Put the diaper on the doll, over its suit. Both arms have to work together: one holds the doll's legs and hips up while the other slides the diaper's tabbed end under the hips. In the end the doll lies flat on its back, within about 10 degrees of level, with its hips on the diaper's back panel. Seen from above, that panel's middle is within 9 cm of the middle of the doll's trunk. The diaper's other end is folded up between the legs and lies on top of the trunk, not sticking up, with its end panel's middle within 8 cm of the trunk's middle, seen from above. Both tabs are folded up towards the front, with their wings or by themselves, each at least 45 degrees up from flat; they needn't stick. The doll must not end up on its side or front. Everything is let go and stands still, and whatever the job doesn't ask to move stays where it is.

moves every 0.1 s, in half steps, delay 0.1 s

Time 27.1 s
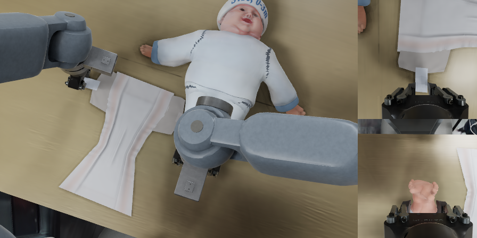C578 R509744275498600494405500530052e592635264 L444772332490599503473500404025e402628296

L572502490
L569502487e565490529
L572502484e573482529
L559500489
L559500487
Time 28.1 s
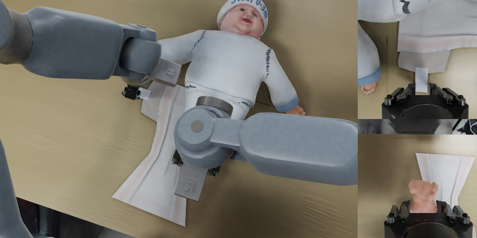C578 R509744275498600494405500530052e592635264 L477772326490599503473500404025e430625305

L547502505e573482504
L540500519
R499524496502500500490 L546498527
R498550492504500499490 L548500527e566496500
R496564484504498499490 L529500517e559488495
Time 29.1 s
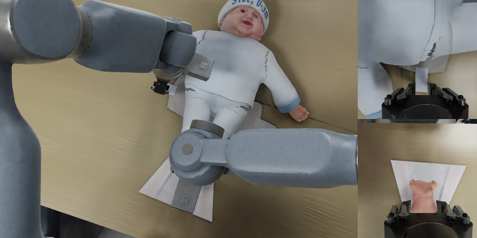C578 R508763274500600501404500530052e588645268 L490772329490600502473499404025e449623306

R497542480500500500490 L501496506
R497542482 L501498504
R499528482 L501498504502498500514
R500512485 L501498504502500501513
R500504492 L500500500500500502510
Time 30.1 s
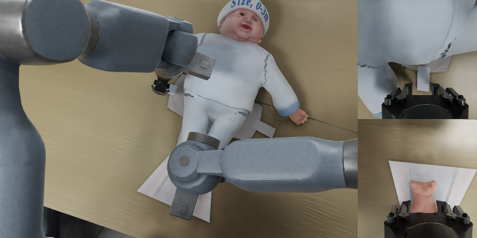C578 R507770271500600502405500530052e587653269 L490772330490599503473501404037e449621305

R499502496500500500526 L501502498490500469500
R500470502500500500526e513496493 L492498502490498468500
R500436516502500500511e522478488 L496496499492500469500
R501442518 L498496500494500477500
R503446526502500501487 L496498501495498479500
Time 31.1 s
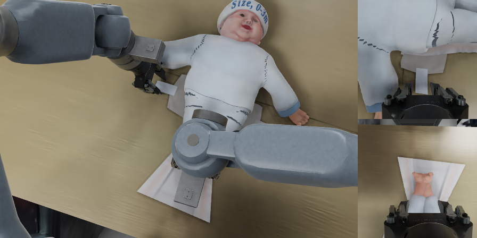C578 R510751278500600499404501528042e592643265 L491771329537592489473500404037e422628304

R517464568502504501475 L497500505494498475500
R520474569504502499479e499466496 L499498504493498473500
R518482562504502499486e496466499 L495502505495498479500
R515488552504502499480 L500500506496500483500
R513494544502502500483 L501498506496500484500
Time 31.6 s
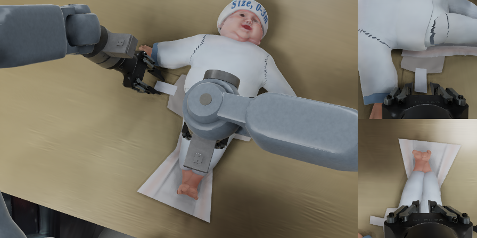C578 R514745291500600499404501529011e593638264 L490771329555582484473499404037e413635303

R510494539502502500490 L500498506497498488500
R508494533 L501498504499500490500
R507494527 L503498503499500490500
R506494523 L499500502499500494500
R505494521e496484499 L499500504499500494500
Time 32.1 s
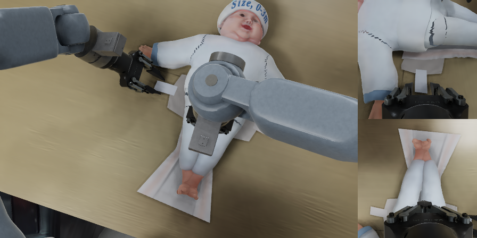C578 R515745297500600499404501529000e592637264 L490771329562577482473500404037e410640302

R505494519e496484499 L503496505499500494500
R504494516 L499504504498498492500
R502496510 L501508504498498490500
R500496506 L497510503498498492500
R500496506 L501502504
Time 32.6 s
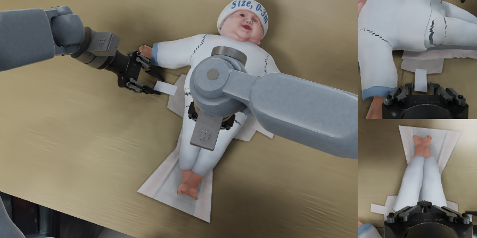C578 R516745299501600499404501529000e592636265 L490772329567572481473500404037e409643302

R500496506 L501500504
R500496506
R500496506
R501498504
hold
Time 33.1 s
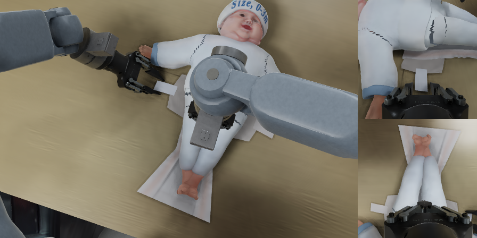C578 R516745299501600499404501530000e592637265 L490772329567572481474500404037e408644302

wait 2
R502526501 L500500502500500500492
R504554499 L500500500500500500492
R506566492 L500500500500500500487
R502556493 L500500500500500500491
R501530498 L500500500500500500494
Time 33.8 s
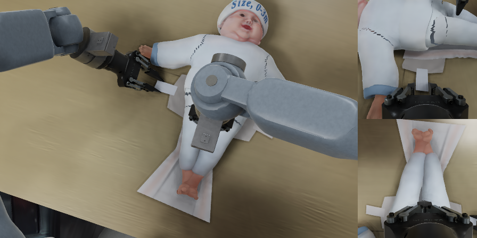C578 R517755300500600500405500530000e591641266 L490772330567572482474500404026e408644302

R501528496498500500514 L500500500500500500488
R500530498500500500506e504534501 L500500500500500500488
R500530494500500500505e504536499 L500500500500500500489
R499518488498502500514
R499508490500504500517
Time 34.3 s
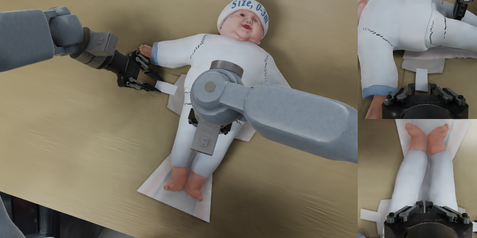C578 R516760300500600501405499530007e591647266 L490772330567572482474500404026e408644302

R498508486500504498530
R496510484500504498522
R492510484500504500533e504520499
R494510485502502500523e507522496
R498510484500504500532 L500500502
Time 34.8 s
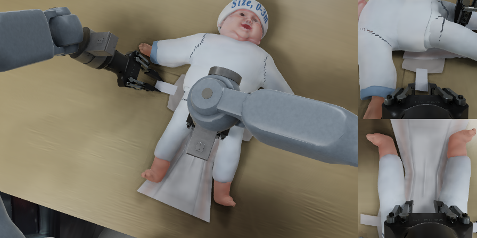C578 R516761298501600503406500534052e592649266 L490772330567572482474500404026e408644302

R498508484500504500521
R498506486500504500531
R497506486500502500522 L501500504
R499506490500502498514 Le493508498
R500504494 Le493506498
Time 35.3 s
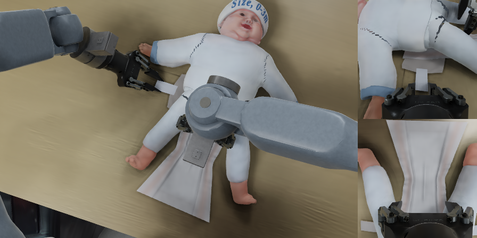C578 R515762295501600503407500537091e592650266 L490772330567572482473500404026e408644302

R501504496
R501504496
R503504495
R503504495
hold
hold
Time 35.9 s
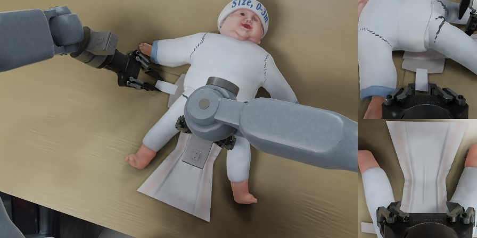C578 R515763295501600503407500537091e592651266 L490772330567572482474500404026e408643302

hold
R485504473 L500496500503500514490
R470506448 L500492500509500527490
R468506446 L501490498508502523490
R475514449504498499507 L504488491505502521490
R476522444508502498507 L501492489507502527490
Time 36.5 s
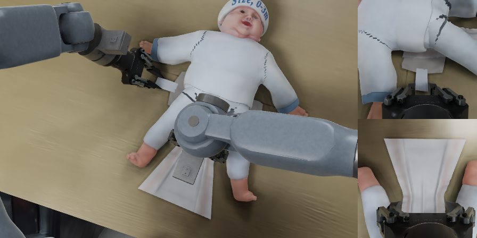C578 R511764287503600505408501538092e589653267 L490771331554583487475501403026e412636303

R473520443504500499505 L504490491508504523490
R479524460 L504490491508504525490
R487528474504500499500 L503490489508502531490
R491522482 L505490488505502521490
R494520491 L505492488505502519490
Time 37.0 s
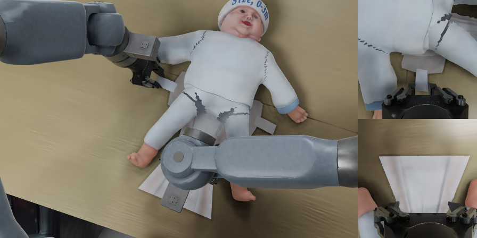C578 R506771277504600508408501539097e586657269 L491769331534594493473503404026e422626304

R496524501 L501494489506502523490
R500524500 L504492491505504521490
R498512500500500502487 L506492490506502525490
R499502502500500502487 L508492490510502532490
R499500502500500500490 L508492490507504521490
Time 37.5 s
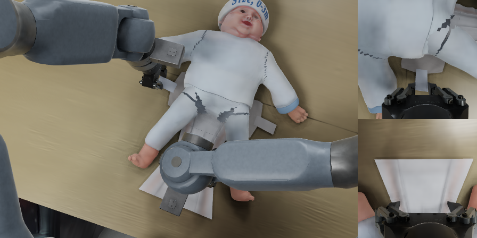C578 R506774277503600508408500538088e585660269 L491767331510599501472503404026e434620304

R500500502500500500480 L508494490505504519490
R500502500500500500482 L506494490507502527490
R500502500500500500484 L510494491505502521490
R500502500500500500484 L510496491505502521490e576488491
R500502502500500500484 L510494489507502529490e599490485
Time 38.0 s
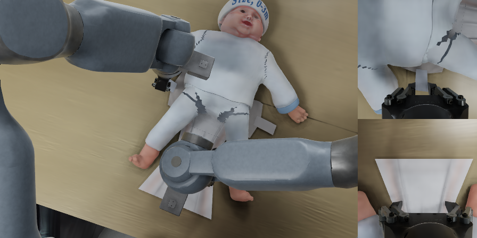C578 R506774277504600508408500538085e585659269 L492766330490599507471504404026e450617304

L510496491505504521490
L506500492501502506514
L504502493
L502502493
L500502494498500500492
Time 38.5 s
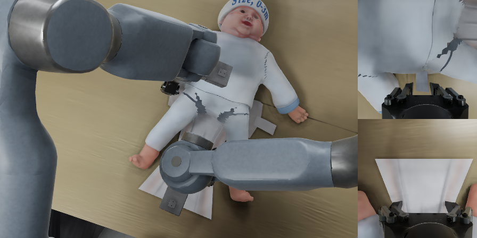C578 R506774277504600508408500538085e585659269 L494765330482598511469505405038e460616302

L500502494498500500489
L501500496498500500492
hold
hold
hold
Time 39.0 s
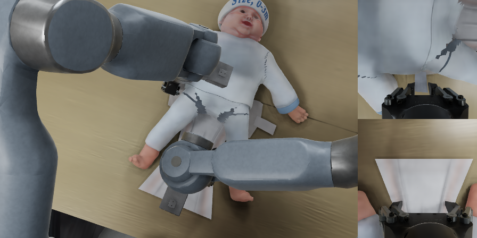C578 R506774277504600508408500538085e585659269 L494765329481598510469504405028e460616302

hold
L500500498500500500512
L500500498500500500512
L500500500500500500509
hold
hold
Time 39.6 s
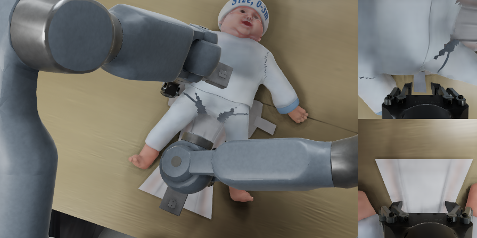C578 R506774277504600508408500538085e585659269 L494765329481598509469503405039e458615302

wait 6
L493472504498500490500
L487442505494500483500
L482436509494500485500
L478450495491498480500
L472458487489496472500
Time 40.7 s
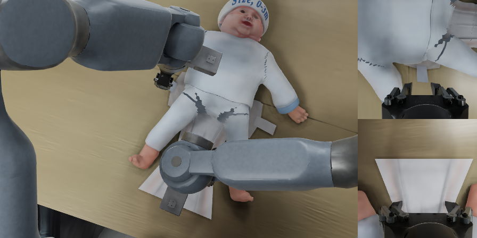C578 R506774277504600508408500538085e585659269 L492754330495600504469503405039e446608299

L462464487488494468500e395474477
L465472478485494467500e397486477
L465482478488492468500
L471488476490492468500
L479494474491494465493
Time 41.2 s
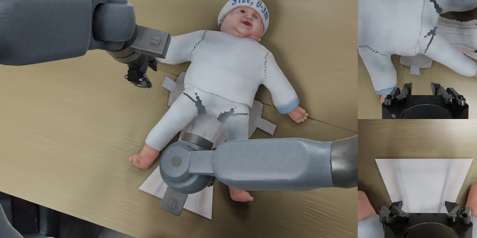C578 R506774277504600508408500538085e585659269 L485747326526597495475502403039e419607293

L484498477493496465493
L486500479493496465490
L486500479493496463493
L484504477493494465491
L484508477493494465493
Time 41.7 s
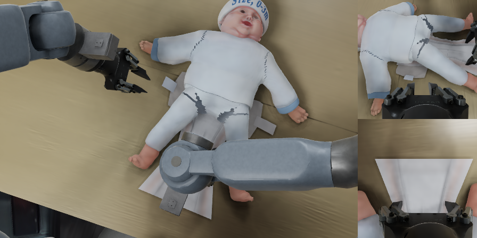C578 R506774277504600508408500538085e585659269 L482746321556582492479504402027e397616287

L488506478495494464490
L484508479493494465493
L484508477493494465491
L484508479493494465494e452570475
L488506478495496464492
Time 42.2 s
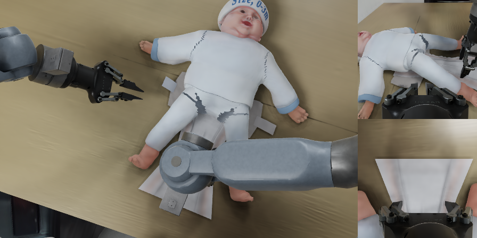C578 R506774277504600508408500538085e585659269 L480746316581558491485505401014e383631281

L489506480495496464495
L489506480494494467495
L489508480494494467500e474580480
R503484505489500505490 L490510461495484479494e447566439
R504464509478500510490 L487512448496472491500
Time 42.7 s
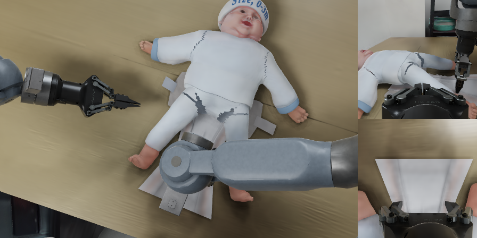C578 R506773276502600504407501537085e586659269 L477747311594533496494506400000e375646274

R508454523478502510490 L506498424495470495500
R510458531482504509490 L514494418493470498500
R507472529489504505490 L516492434496478499500
R509472529489504505490 L517490438496478499500
R508468525484502508490e506476499 L514494434496474501500
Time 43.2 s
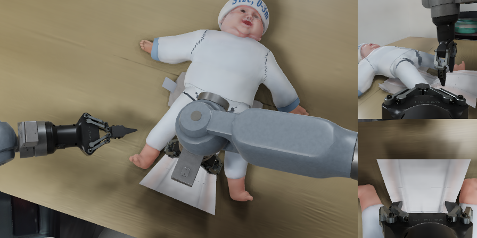C578 R507765279495599486407501538085e591655266 L478748296593532519519504402000e363651253

R509472529487502507490e504472499 L512496435494480500500
R512476532489502505490 L515494436494478500500
R511474528485502506490 L512496433496472501500
R510476531489502505490 L513496431494478500500
R511476536487502505490 L524504440494480500500
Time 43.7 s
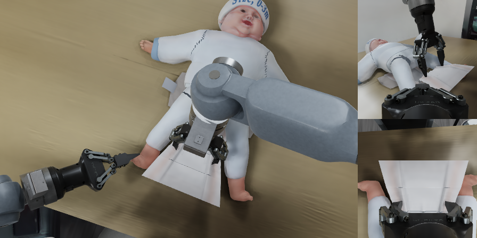C578 R509758284490596473407500538085e591652266 L480747281586534538540501408000e362654247

R514474538484502508490e486480510 L531516443494476501500e577530705
R515478544485502508490e482476511 L549534440494486501500e598568698
R515482544491502504490 L562546451494494500500e594598643
R513486536492502502490 L562544468495502497500
R508492523 L551542497
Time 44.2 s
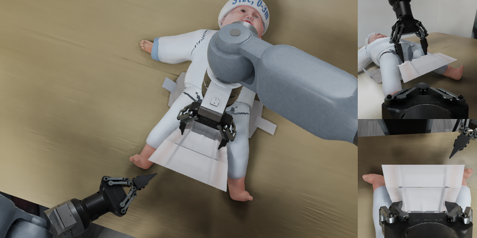C578 R513753292485591461407500537085e588649268 L491755273581535547550500413000e377664277

R501496512e489482505 L557538512
R499500504e491478504 L540522512
R501498506 L531506525e507508502
R501498504 L532498544e498494500
L523468535
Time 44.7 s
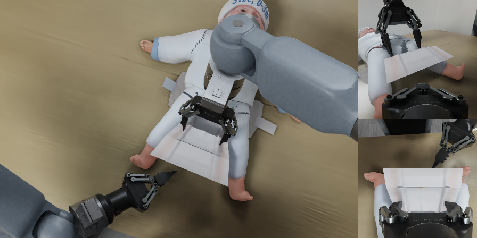C578 R513752293484591461407501538085e587647269 L501760277581536546549500413000e386672284

L509448512
L501462498
Re495484503 L502464501
Re493484504 L501464504
L500462500e471476474
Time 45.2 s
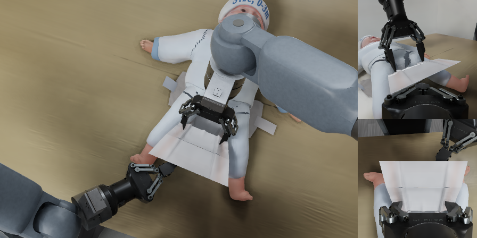C578 R513752293484591461408500538085e586646269 L503750281581535546549500413000e381667281

L501474498e478486479
L503480503
L503482505
L504482507
L503484505
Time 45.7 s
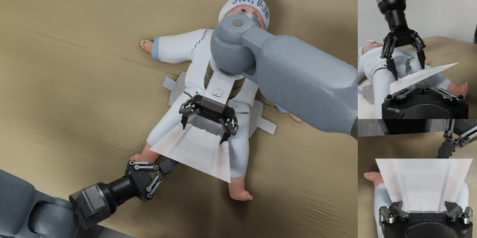C578 R513752293484591461408500538085e586645269 L503745281581535546549500413000e378663278

L503486503
L500488502
L500488502
L500492502
L502496500
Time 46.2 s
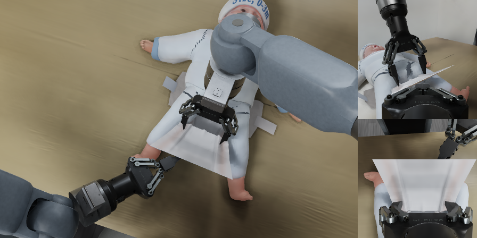C578 R513752293484591461408500538085e586645269 L504742283581535546549500413000e377661277

hold
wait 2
L508526506500502508500
L516550514500504516500
L524554523503506522500
L525550527504508526500
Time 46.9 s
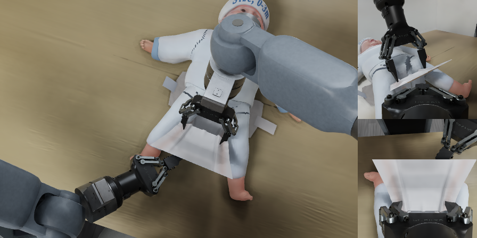C578 R513752293484591461408500538085e586645269 L506750284578544544547505412000e382662283

L530544529505510530500
L531540531506512532500
L531534531504512530500
L527532534503512528500
R500500500500500500517 L520520530503508514500
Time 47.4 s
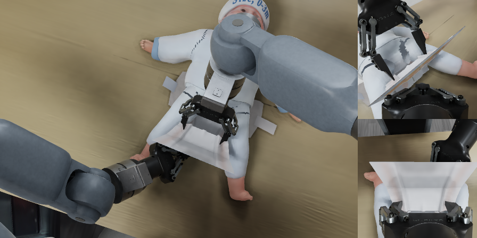C578 R513752293484591461408500538085e586645269 L513762291567564538534518408000e394662293

R500500500500500500517 L513510528
R505474513500500500515 L505506519
R510446524500500500505 L506500517
R512430538 L506498517
R509452527e495462497 L505496513
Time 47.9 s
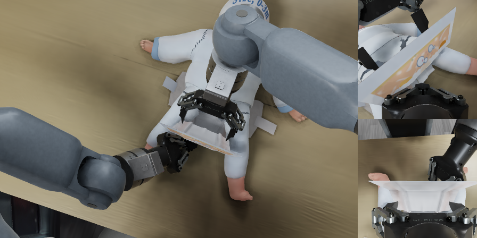C578 R514744296485590460407501538101e586641269 L515763295567564538533520408000e397661296

R509454527e491460498 L505494511
R513444528 L505492511
R515432535 L506490515
R509452527 L503494512
R526460520505508503500 L502484514
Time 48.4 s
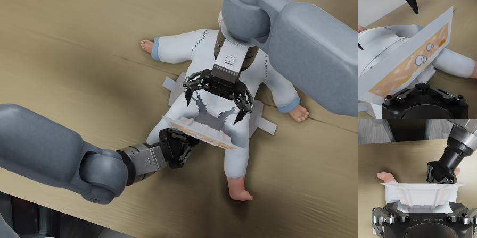C578 R517731302484591461408501538101e586632267 L516762297567564538533520408000e397659296

R545458513507512504500e537450466 L502472514
R538466511507510502500e526452471 L503474512
R542488495511512501500 L504472509
R555504482513518503500 L501468510
R569504478513520503500 L503460512
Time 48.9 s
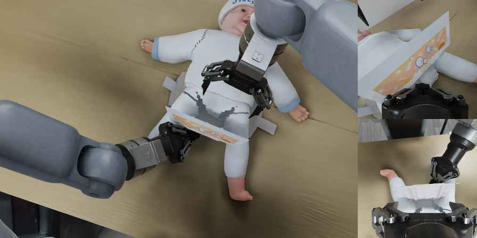C578 R528726303478593471413494549101e595625258 L516756300567564538533520408000e395655295

R560504476514518505500 L503460514
R564506475514520505500 L506458517
R562506478512520505500e561492425 L507460519
R559506479514520505500e558498419 L508462523
R565508479516522504500 L511462526
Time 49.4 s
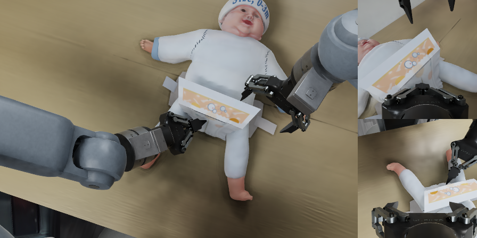C578 R544727299470595488424484563101e613624239 L517747304567565537533519408000e392650293

R557510479514518505500 L511464528
R547520484510522506500 L515470535
R543528489508528508500 L518476547
R534532489501532512493 L514492538
R520528491493532514493 L504508517
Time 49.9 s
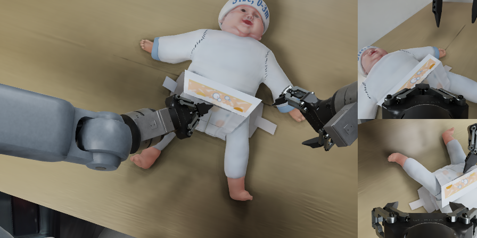C578 R557732296463593504442474577100e624628221 L520741312567564538533520408000e392646293

R514528497489534515488 L502518510
R515532502489534515492 L504520516
R513536503489534515488 L510512531
R511538503489534515492 L517504541
R509540504489534515488 L502476541
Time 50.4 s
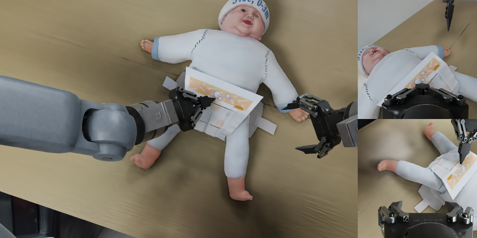C578 R558740296452587508471475592083e628635216 L522744317567564537533519408000e393646293

R509542504489534515491 L483452531
R509540502491532515487 L461446516500498498514
R511538501491532515491 L451450502499500496507
R508526500492520510495 L460470498500500498505
R509524502494518508492 L455486493499498494508
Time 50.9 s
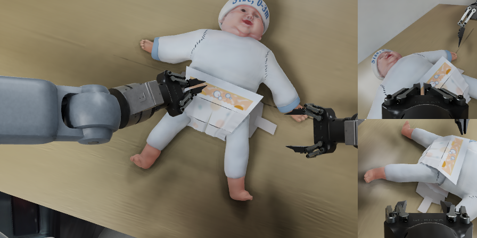C578 R560748297444582515499481598068e629640213 L514734321567564538534519408005e382643283

R506524507494522508493 L441494486496500491510
R507528502492522510495 L431500487494498491507
R506528500494522510491 L434496490496498493513
R509530502494524510492 L431498487496498491512
R506528500492522510495 L433498488496498491509
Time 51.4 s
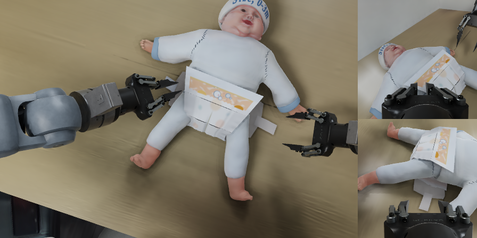C578 R560754298441577522519487597055e630644212 L497733318572560536535513407024e368647262

R506528500492522510492 L431498489496498491514
R509528502492524510493 L430496491498498490512
R509528502492522510495 L430498493496496493508
R509528502494522508492 L430498493496496493514
R507528504494522508492 L429496495498498490512
